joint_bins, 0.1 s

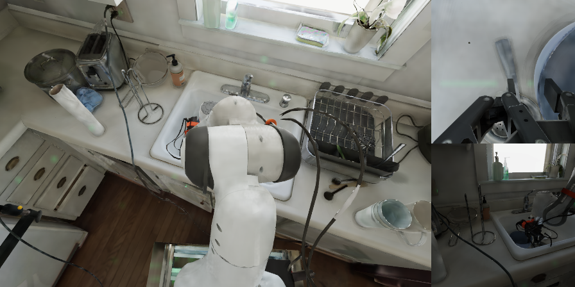R joints -4 35 11 -123 -16 163 107, 574 88 -112, 10 4 -99, 99 5 10, 40. Camera 97 35 815, 45 2 -89, 4 -100 0

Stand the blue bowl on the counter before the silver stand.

128 128 128 128 128 128 128 115
